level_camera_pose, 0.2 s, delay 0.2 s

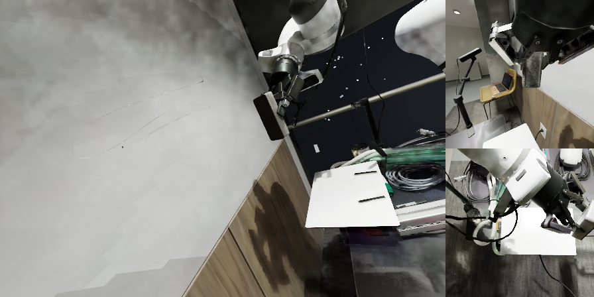R 122 68 503, -65 61 -46, -56 2 83, 50. Camera 437, -9 17 98, 89 45 0
R531517376435561454444502583050

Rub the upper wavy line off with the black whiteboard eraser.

R534530371444562445431502573010
